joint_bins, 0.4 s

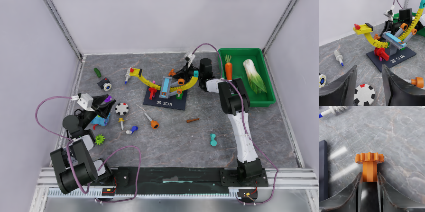R joints 15 150 100 36 -50 2, 564 -24 21, 41 90 -16, 86 -44 -25, 22. L joints 27 72 14 78 64 -18, 299 277 203, 76 -63 15, -64 -77 0, 40. Camera -149 24 948, 48 4 -88, 1 -100 -4

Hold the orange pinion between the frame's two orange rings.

124 104 123 123 130 159 20 128 128 128 128 128 128 126
